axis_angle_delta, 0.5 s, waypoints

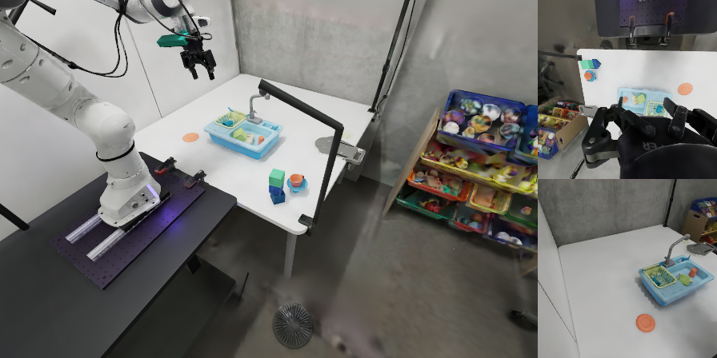R 418 -26 457, 2 -18 -98, -1 98 -18, 87. Camera -265 -733 848, 60 36 -71, 51 -86 -1

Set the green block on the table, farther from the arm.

position: -3.1 -18.2 -10.6; rotation: 0.81 0.10 0.58 5.9
